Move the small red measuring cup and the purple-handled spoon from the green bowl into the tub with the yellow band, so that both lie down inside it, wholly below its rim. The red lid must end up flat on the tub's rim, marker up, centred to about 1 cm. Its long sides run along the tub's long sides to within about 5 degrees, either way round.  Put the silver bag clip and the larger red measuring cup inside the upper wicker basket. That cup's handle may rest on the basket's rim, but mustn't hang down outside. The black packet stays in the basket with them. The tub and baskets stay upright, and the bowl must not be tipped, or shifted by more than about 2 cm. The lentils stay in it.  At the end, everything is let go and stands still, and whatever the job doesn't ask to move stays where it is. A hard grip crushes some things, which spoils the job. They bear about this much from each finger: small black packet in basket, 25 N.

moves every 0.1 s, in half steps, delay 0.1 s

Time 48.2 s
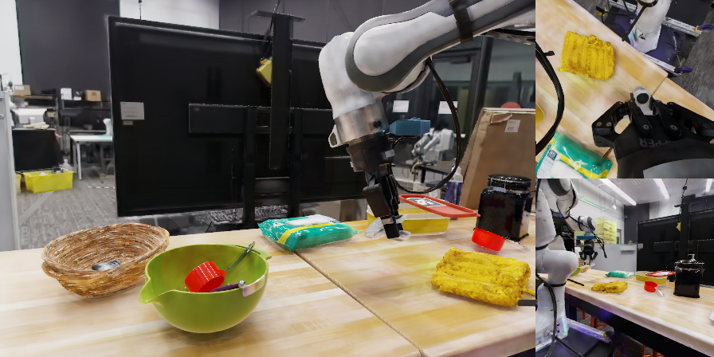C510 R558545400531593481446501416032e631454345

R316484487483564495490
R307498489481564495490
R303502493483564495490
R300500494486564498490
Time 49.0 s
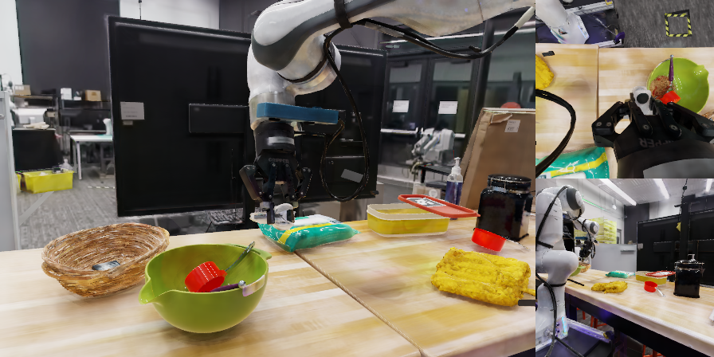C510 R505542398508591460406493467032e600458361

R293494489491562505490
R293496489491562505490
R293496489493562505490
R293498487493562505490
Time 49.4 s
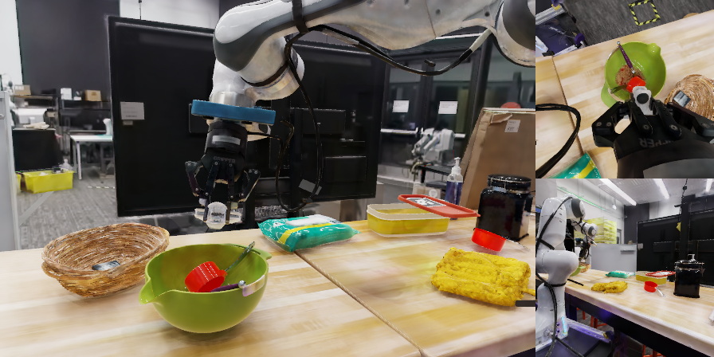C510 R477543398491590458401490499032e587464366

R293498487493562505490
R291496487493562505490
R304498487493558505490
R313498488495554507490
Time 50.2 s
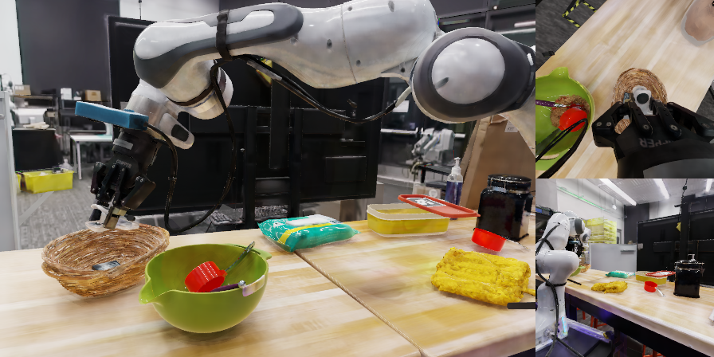C510 R430546396467589468415487552032e563484370

R473574494497504483490
R485570492497500483490
R492552489498498488490
R494536487500498490490
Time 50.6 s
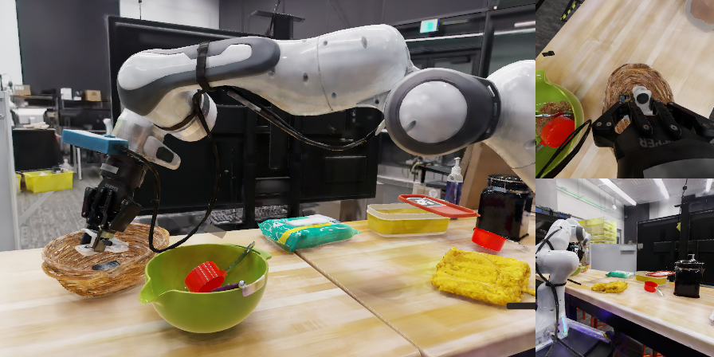C510 R426557398471590467417494555032e556494372

R498520486501496492490
R501512484501496494490
R503504484501496494490
R503502484501496494490
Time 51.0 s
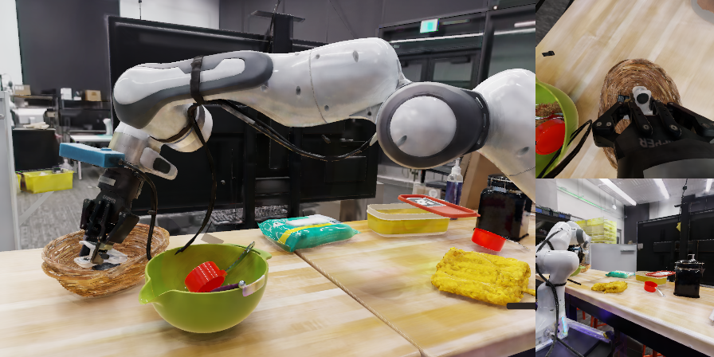C510 R425562398472590466417495556032e554497373

R503500484501496494490
R503498484501496494490
R503498484501496494517
R503498484501496494517
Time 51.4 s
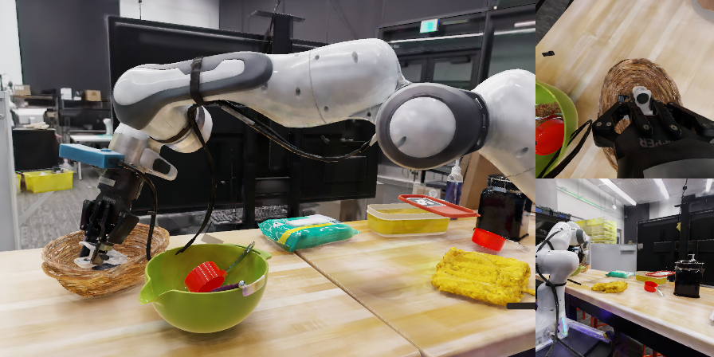C510 R425562398472590466417495556032e554498373

R500498486501498496517
R500500490501498496510
R499502496
hold
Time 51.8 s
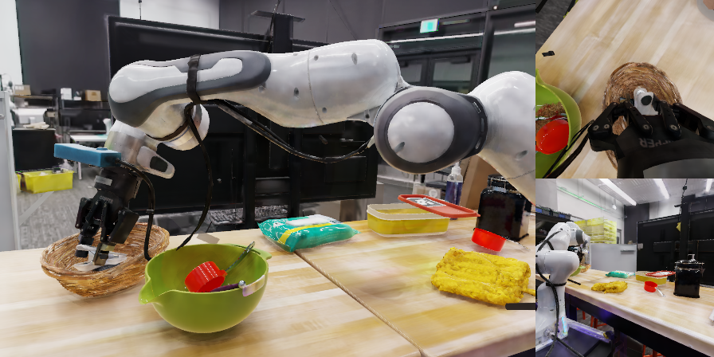C510 R425561396475591466416497554049e553499372

R499502504e502498500
Re504494499
hold
hold
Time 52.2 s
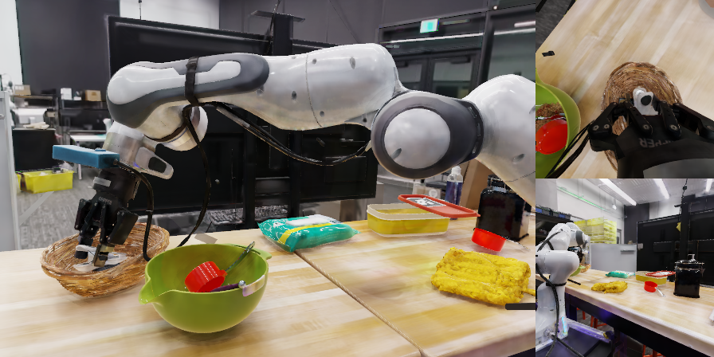C510 R425562396475591466416497554049e553500372

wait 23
R502484498502500502500
R502468498501500504500
R506438499507492509500
R511414498510486512500
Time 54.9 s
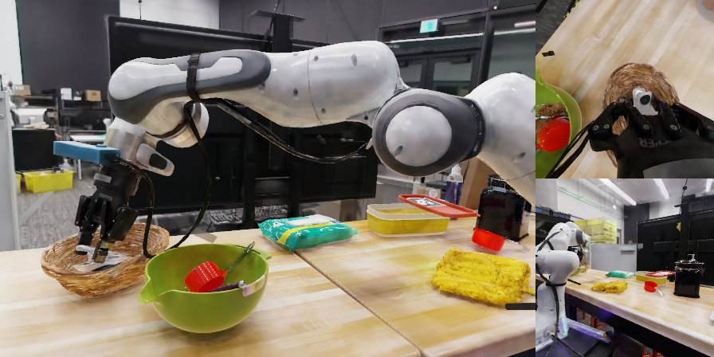C510 R425559396474591466416496554049e554499372

R527402496522464516522
R542402492532444517522
R581424489537420512519
R614448484540404502510
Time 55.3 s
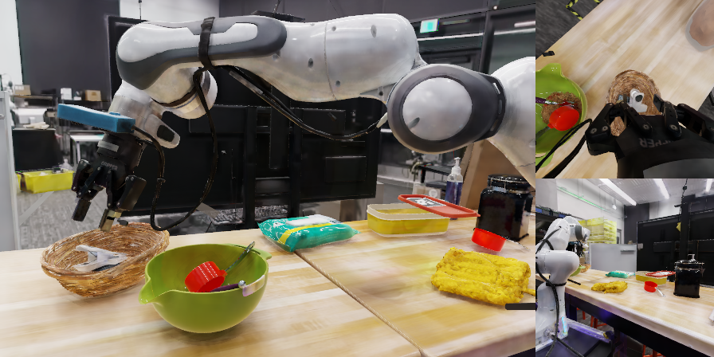C510 R427544395472591469409485538066e558491370

R649478481542394492500
R671498481543388487500
R681510480545386485500
R688512479547388487500
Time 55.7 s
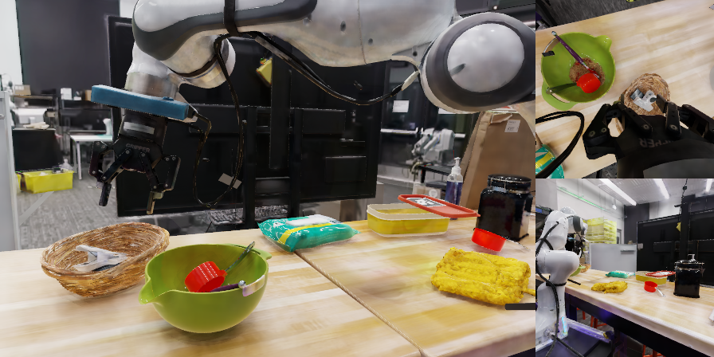C510 R446538393488596475402484485071e567478366

R671510481544400493500
R655508482539412498500
R615508490532434503500
R583508499525450506500
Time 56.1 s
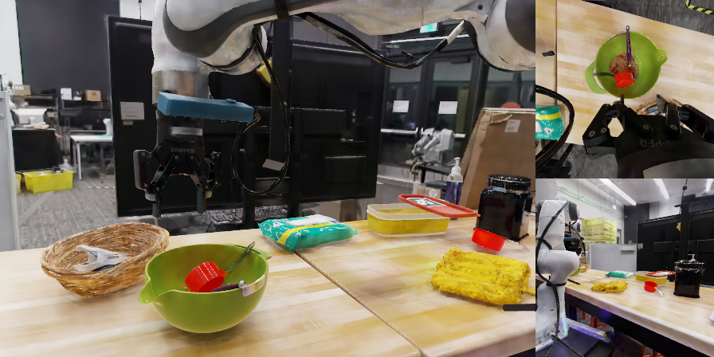C510 R469539389502599490420496440071e582465359

R546508505519468507500
R518508513515480506500
R497506516511488506500
R487504518511492506500
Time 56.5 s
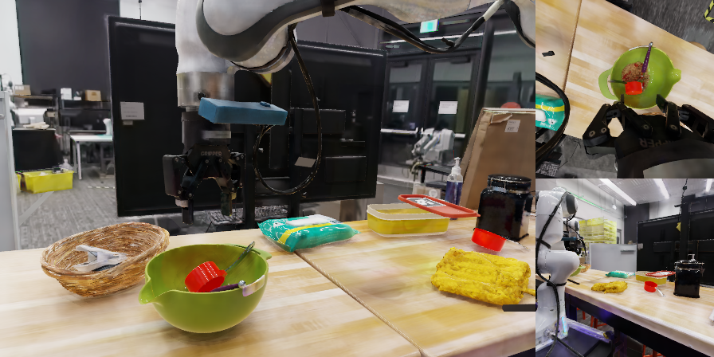C510 R479540387503600495430499429071e592460356

R481502519511494508500
R481500519511494508500
R486498514507494505500
R491498507506496503500
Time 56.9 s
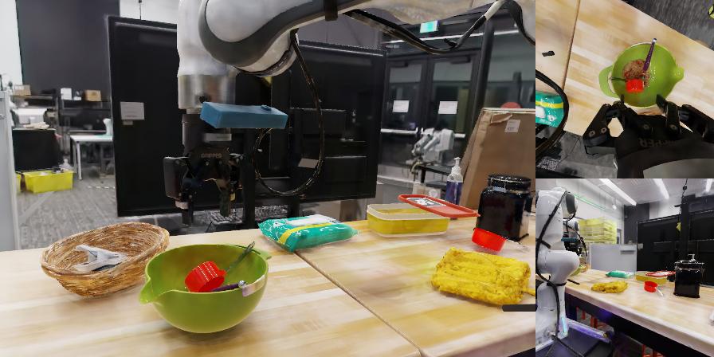C510 R478540388501600498432499427071e593459356

R495498505
hold
hold
hold
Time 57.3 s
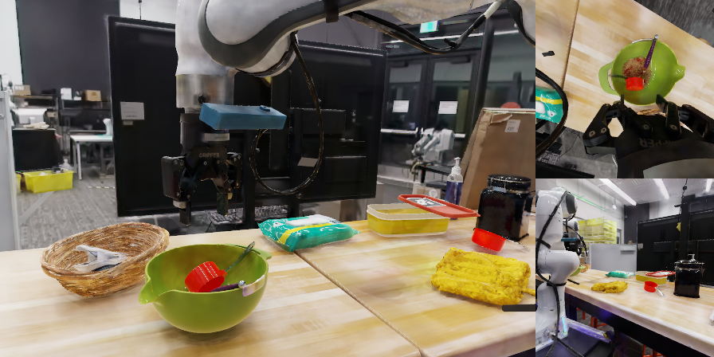C510 R477540389500600500433500426071e593459356

hold
R500514500
R500526498502500498500
R499560494505500495500
R497588491507498493500
R495602491508500491500
R493606493507502493500
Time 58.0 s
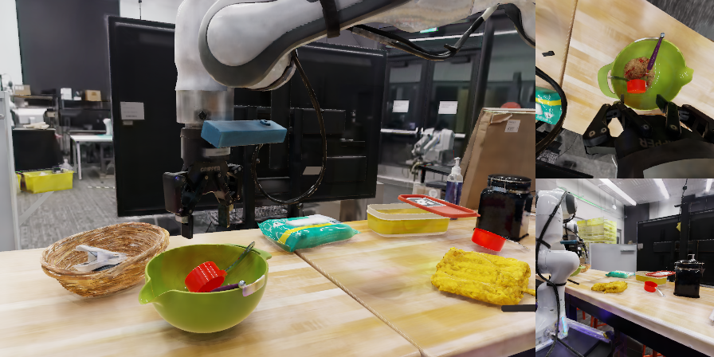C510 R478547388502600502434503425071e592460355

R490594496505504495500
R492580501503504496500
R493558503
R493542505
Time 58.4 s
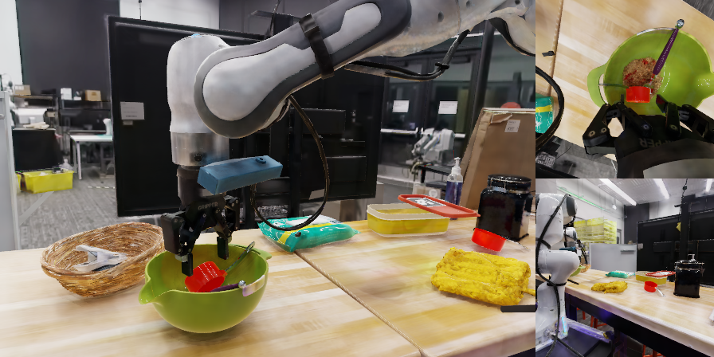C510 R478561388504600505435506424071e588461356

R493530505
R493524505
R493518505500506500500
R493514505500506500500
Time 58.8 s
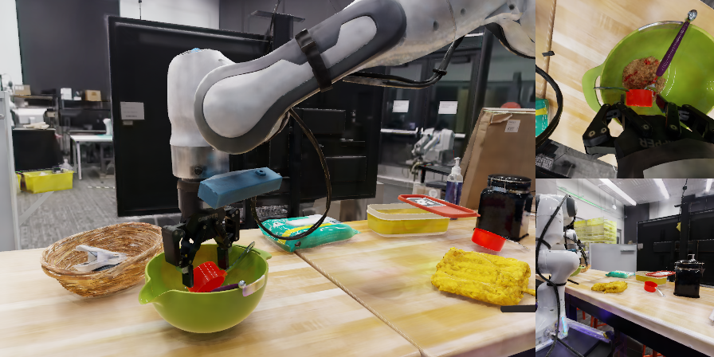C510 R478565388504600505435507424071e587462356

R491512503
R491510503
R491510503
R491508503
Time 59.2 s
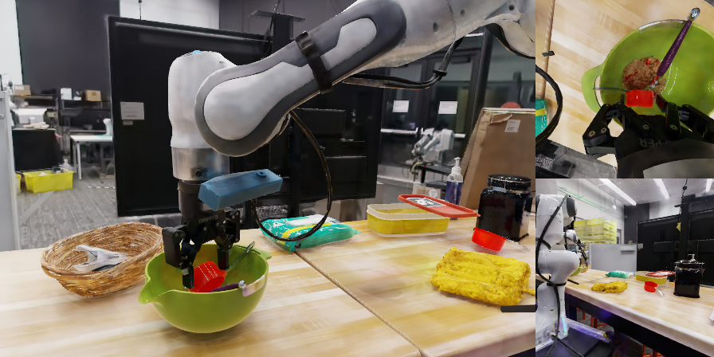C510 R478565388504600505435506424071e587462356

R491508503500504498460
R493506503500504500460
R491502503500502500460
R493498503500500500460
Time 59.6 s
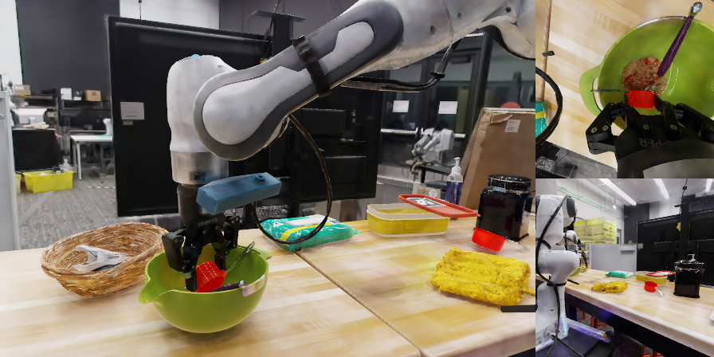C510 R478566388505600505434507425058e586462356

R493498503500500500460
R495498503500500500460
hold
hold
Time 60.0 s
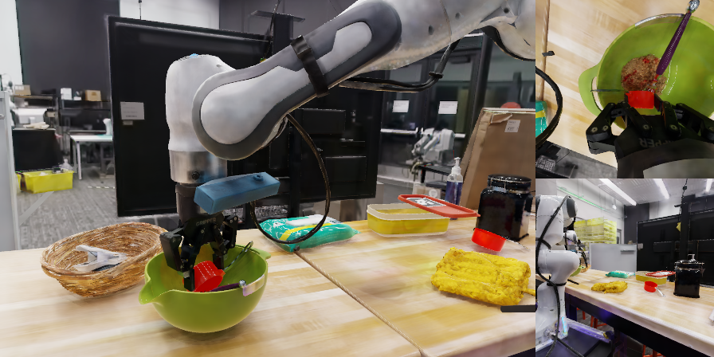C510 R477566388504600505433506426057e586463356

hold
hold
hold
hold
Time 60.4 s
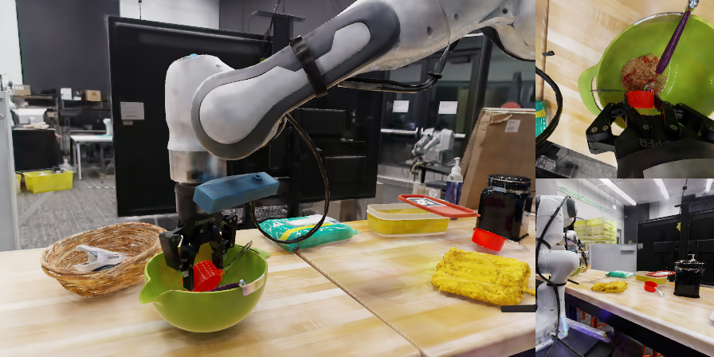C510 R477566388504600505433506426057e586463356

hold
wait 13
R500484498
R500470498
R500426500
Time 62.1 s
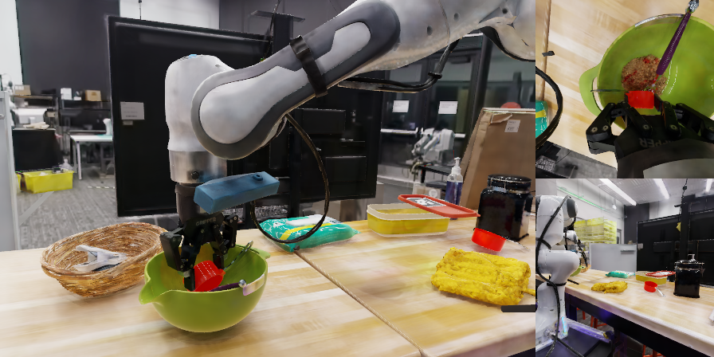C510 R478566388505600505433507426057e586463356

R500386500
R513354510502500502490
R523338518503500507490
R546368540503500507490
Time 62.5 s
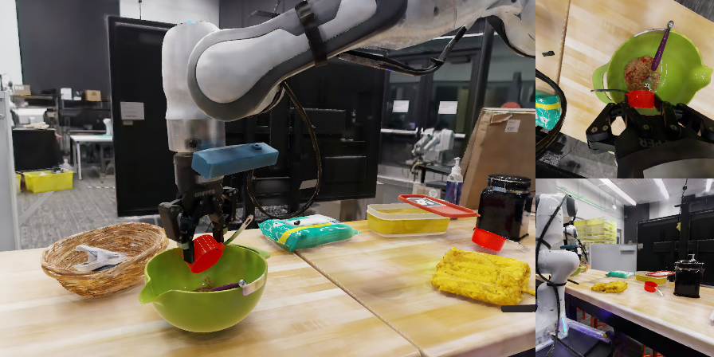C510 R478549390505600505433508427057e590461356

R566404555505498507490
R594448584505498507490
R615482601505498509490
R636500613505498509490
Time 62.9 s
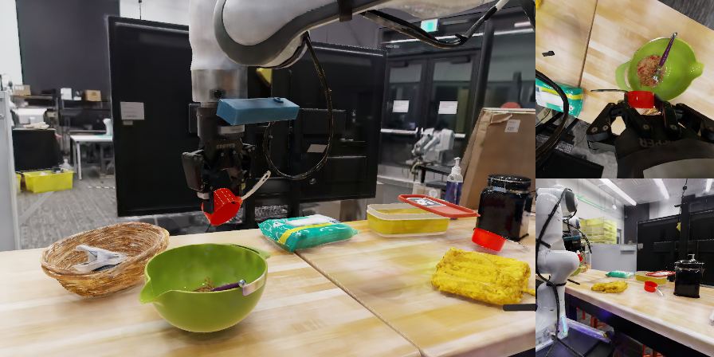C510 R486536399503600508432508428057e598458355

R642506616504498513490
R642506614506496515490
R639504609505496517490
R637504609507496517490
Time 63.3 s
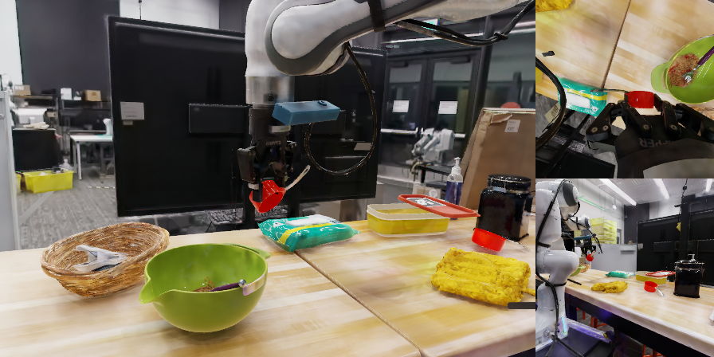C510 R506536420502599510430509429057e610455355

R633504608507496517490
R631504608507496517490
R629506608508496515490
R626506609510496516490
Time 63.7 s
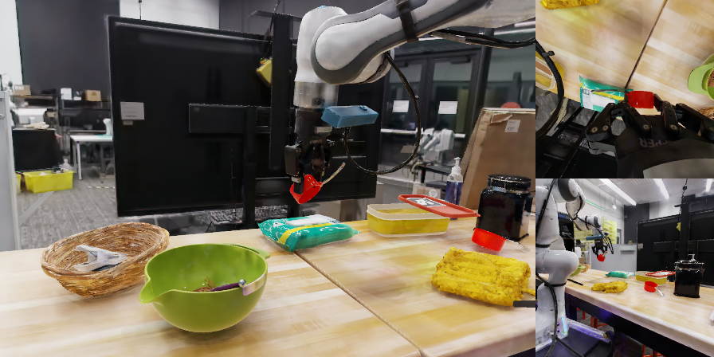C510 R527536439498599513429508430057e620454354

R624506611510496516490
R622506613510496516490
R621504615510496516490
R619504616510496516490
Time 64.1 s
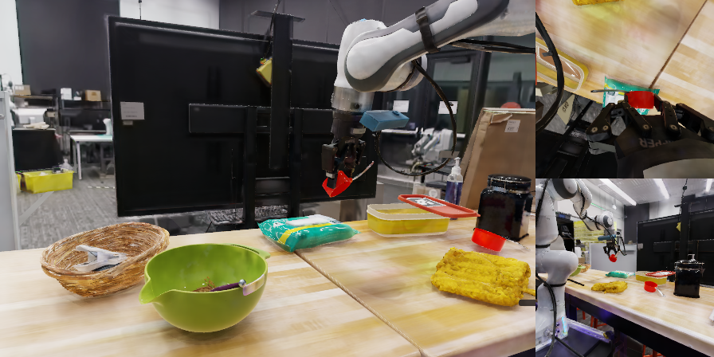C510 R548536458494599516428507431057e626454354

R617504618510496516490
R613504619509496518490
R608504625509498518490
R599506625510498516490
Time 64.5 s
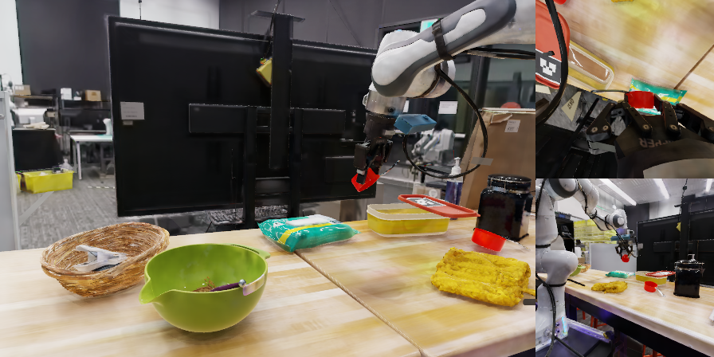C510 R569536475490598520428507431057e628454356

R591508626510500514490
R569528610508500511490
R553546598509500509490
R530550576509500508490
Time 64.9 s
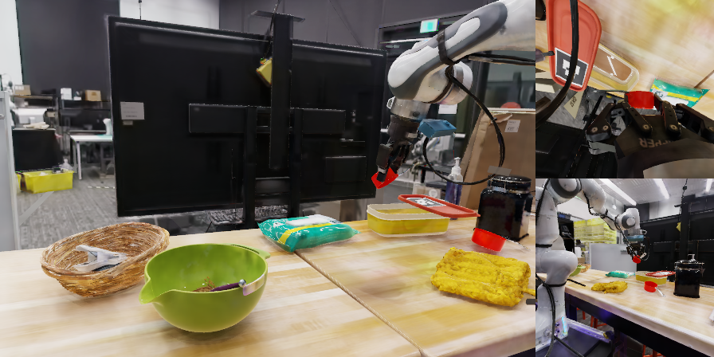C510 R585538490485596522428504431057e626455361

R517544559509500506490
R506526541507500505490
R499510530507500505490
R496498524507500507490
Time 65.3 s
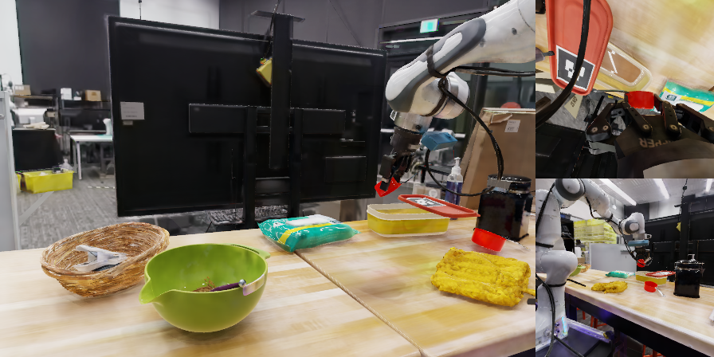C510 R589545496485596522428505431057e621456366

R497494522507500507490
R497494520507500507490
R497496520507500507490
R497500516505500505490
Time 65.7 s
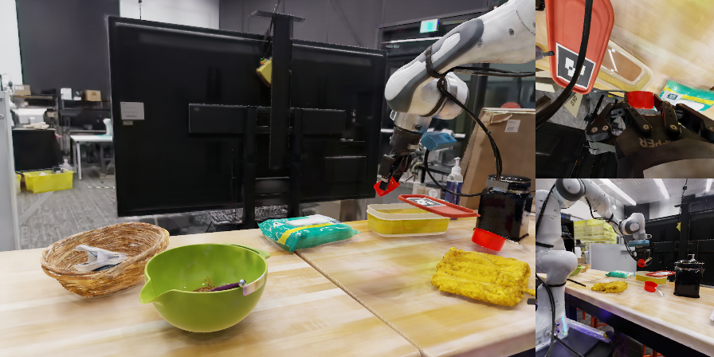C510 R589544497484596523428505431057e620456366

R498502510
R497502506
R496502501
R496500499
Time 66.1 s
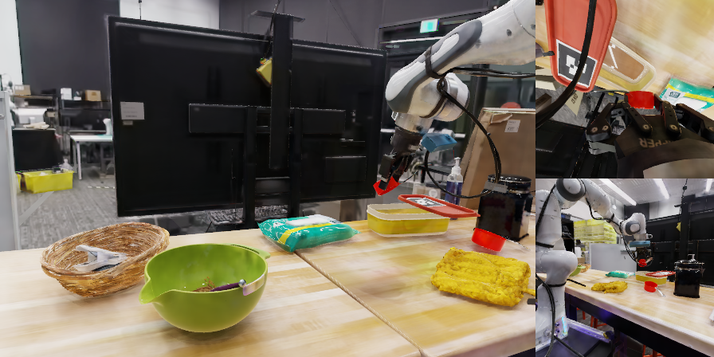C510 R589544498482595525428505431057e620456367

R496498497
hold
hold
hold
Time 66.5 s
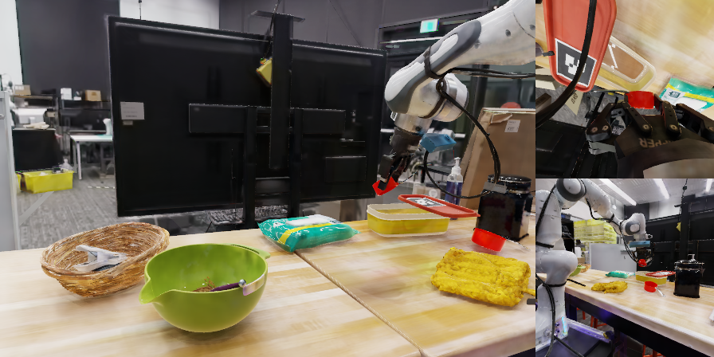C510 R588544498482595525428505431057e620456367

hold
R504512499502502502490
R507528497501504504490
R515560494505506509490
R522590491506508513490
R516602490506510511490
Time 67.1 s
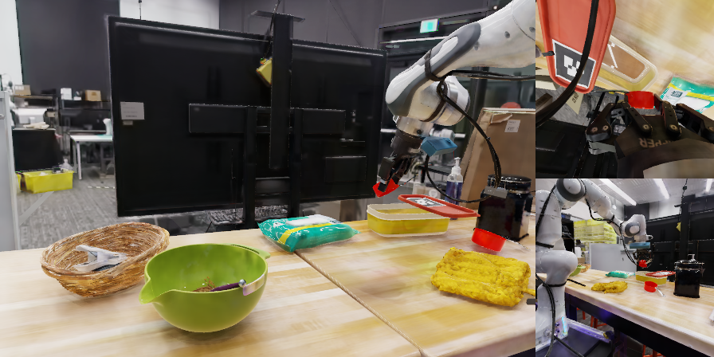C510 R589547499480594527426504433057e619456367

R509602493507510509490
R503584496505510509490
R498568500500510510490
R498552500496510512490
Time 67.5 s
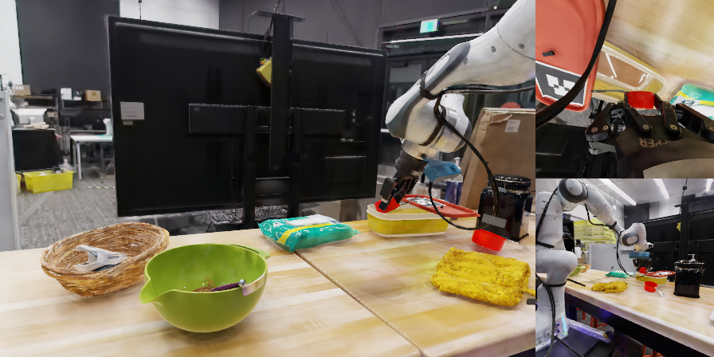C510 R591560499476592531422501437057e616457370

R500542502492508513490
R504536503492508513490
R507532505490508513490
R506528503488506512490
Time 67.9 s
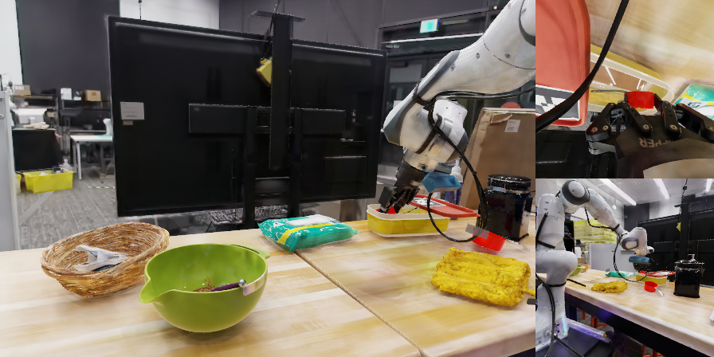C510 R591567500471591531419493442057e612459373

R502526502488504512490
R498518502490502511490
R496512499493500507490
R494508497493498505490
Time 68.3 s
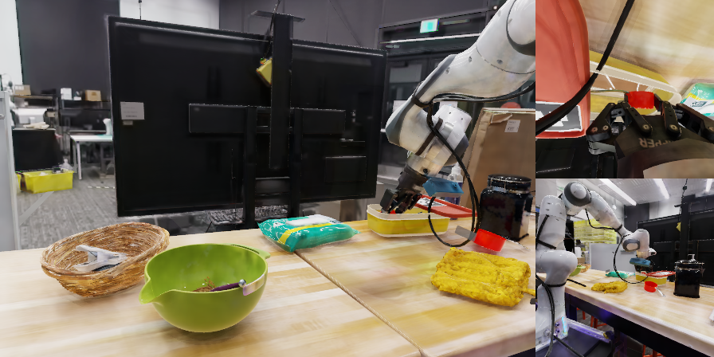C510 R592569500468590529417489445057e611460375

R494506497495496503490
R495506495495496503514
R495506495495496503508
R497504495496498501508
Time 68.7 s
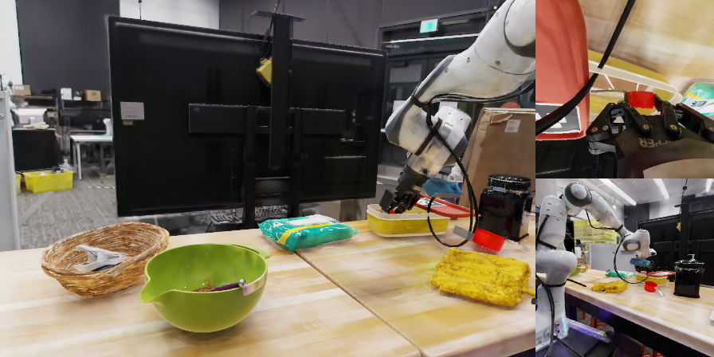C510 R591570500467590528418487445060e610460376

R498504498
hold
hold
hold
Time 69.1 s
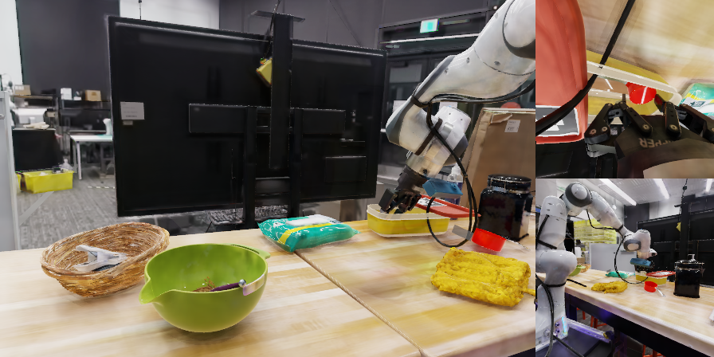C510 R591570500466590527418486444065e610460376

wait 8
R502484500
R502468500
R502426498
R501388494
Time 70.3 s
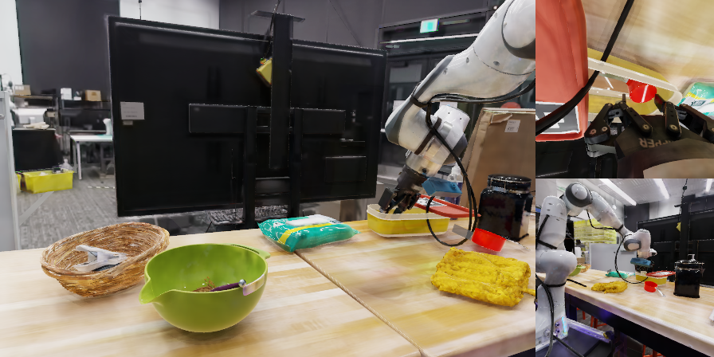C510 R591569501467591527418487444065e611460376

R508364485492516499471
R516356476486532496471
R532370463477556492473
R546388453467572489484
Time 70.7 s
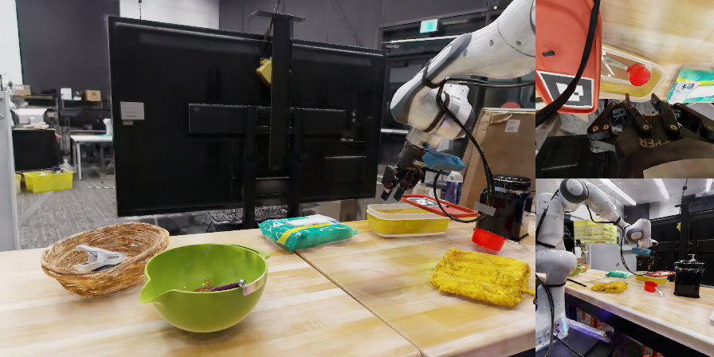C510 R594551501473593526413488452047e617457370

R575426439461586490494
R598454433457592491500
R621480426452596494500
R636494420450600498500
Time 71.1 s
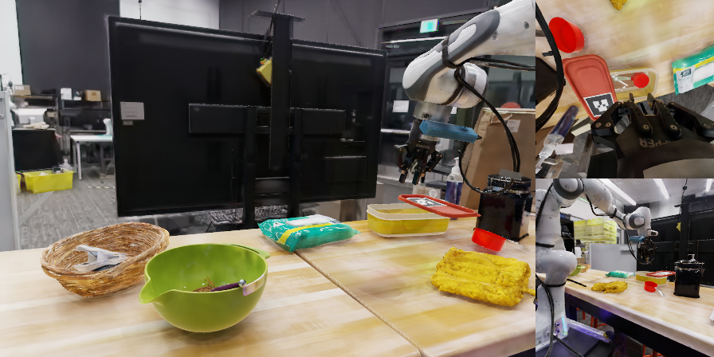C510 R607539492488598513401488501036e624456365

R641496419449600504500
R638496421448600508500
R634498424451600514500
R624498431452600521500
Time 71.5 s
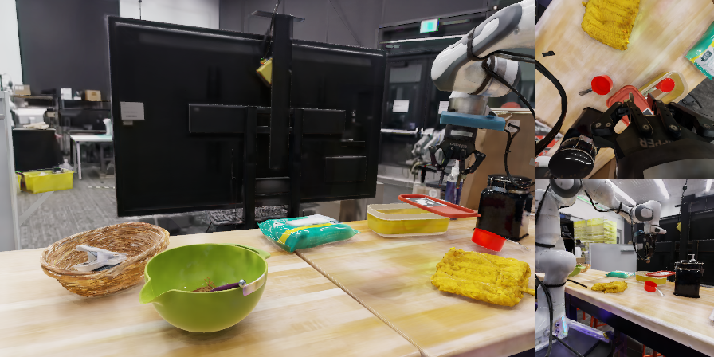C510 R630539479485599493415491552036e627456365

R618508436457600530500
R615514439460600534500
R604540448465598539500
R592562456471596542500
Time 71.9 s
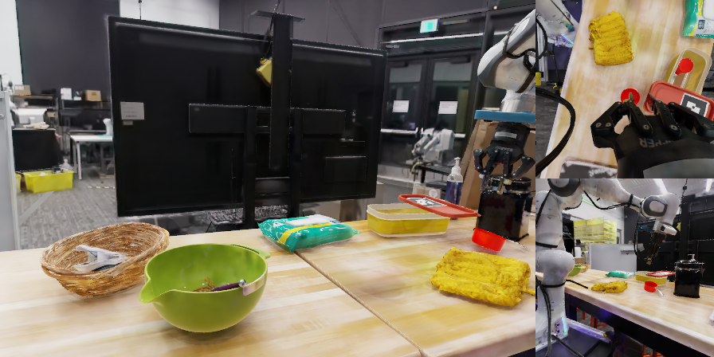C510 R650540467463592486453495588036e628457369

R570576467478584539500
R551586474482574536500
R527572482487554528500
R512554490491540521500
